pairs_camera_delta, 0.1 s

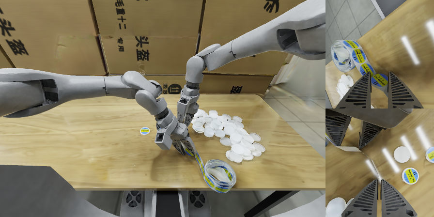R 104 107 703, -10 85 51, -87 -33 37, 7. L 118 201 601, 50 75 44, -78 16 61, 46. Base. Camera 564, 1 -79 -62

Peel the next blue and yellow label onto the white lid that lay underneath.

R: position x=+0 y=+0 z=+0 grip=+1 | L: position x=+0 y=+0 z=+1 rotation rx=+0.1 ry=+0.0 rz=+0.0 grip=+1
